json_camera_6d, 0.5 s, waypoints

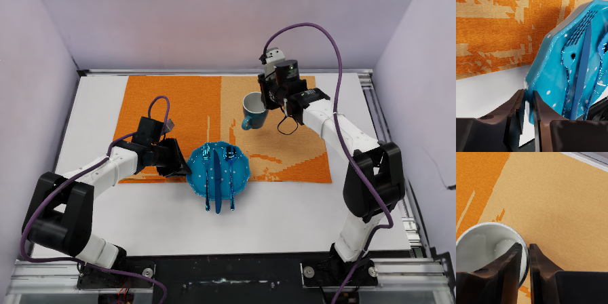R 114 -167 991, -30 -35 89, 93 -33 19, 8. L -125 55 991, 48 9 87, 84 -33 -43, 8. Camera 964, 1 -51 -86
{"right": {"position": [0.114, -0.167, 0.991], "rotation": [-0.226, -0.877, -0.424, 0.926, -0.329, 0.187], "gripper": 0.008}, "left": {"position": [-0.125, 0.055, 0.991], "rotation": [-0.246, -0.940, 0.236, 0.841, -0.328, -0.431], "gripper": 0.008}}

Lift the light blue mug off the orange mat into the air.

{"right": {"position": [0.060, -0.130, 0.945], "rotation": [-0.182, -0.873, -0.453, 0.935, -0.296, 0.196], "gripper": 0.000}, "left": {"position": [-0.125, 0.120, 0.964], "rotation": [-0.248, -0.943, 0.222, 0.848, -0.322, -0.422], "gripper": 0.000}}
